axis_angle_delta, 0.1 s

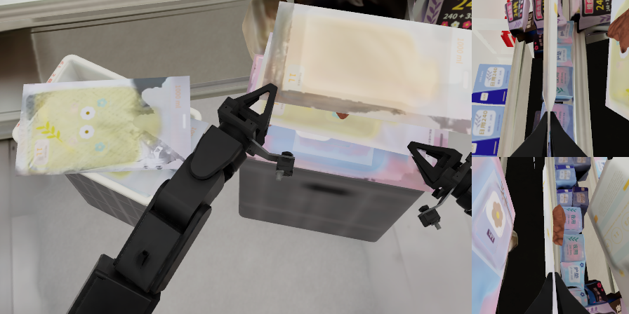R 516 -268 578, 60 80 5, -3 -4 100, 1. L 543 -2 725, 83 -56 3, 1 -4 -100, 1. Camera 109 37 1542, 37 1 -93, 3 -100 0

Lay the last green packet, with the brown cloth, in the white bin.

right position: -1.1 4.2 0.2; rotation: 0.07 0.11 0.99 0.5; gripper: 0.0
left position: 0.0 0.0 0.0; rotation: -0.07 -0.96 -0.28 0.1; gripper: 0.0
